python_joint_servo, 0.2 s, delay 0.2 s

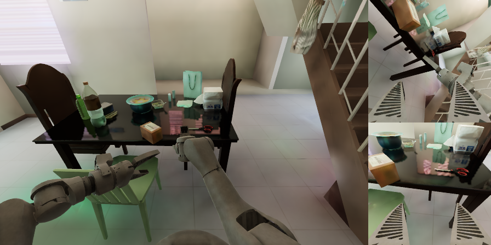R joints -54 16 -22 -89 10 -57 -33, 547 18 82, 78 1 -62, 5 -100 5, 119. L joints 83 7 -33 -116 -101 77 24, 352 170 156, 70 -62 -36, 3 -48 88, 119. Base. Camera -119 26 639, 86 -1 -52, -2 -100 -2
right.servo_j([-0.935, 0.284, -0.382, -1.558, 0.167, -0.989, -0.572])
right.gripper.move(0.119)
left.servo_j([1.447, 0.116, -0.580, -2.029, -1.757, 1.346, 0.416])
left.gripper.move(0.119)
base.move(0.000, 0.000, 0.000)

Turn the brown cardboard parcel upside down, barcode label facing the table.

right.servo_j([-0.847, 0.347, -0.388, -1.503, 0.258, -1.039, -0.652])
left.servo_j([1.553, 0.201, -0.560, -2.004, -2.066, 1.239, 0.456])
base.move(0.000, 0.000, 0.001)
